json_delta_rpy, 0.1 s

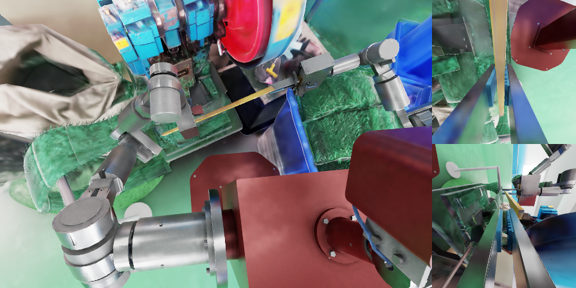R 377 -68 227, -18 96 -21, -4 21 98, 6. L 302 210 166, 2 -8 -100, -97 -25 0, 9. Camera 68 177 804, 24 -7 -97, -10 -99 5

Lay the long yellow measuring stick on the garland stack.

{"right": {"grip": 0.30}, "left": {"grip": 0.00}}
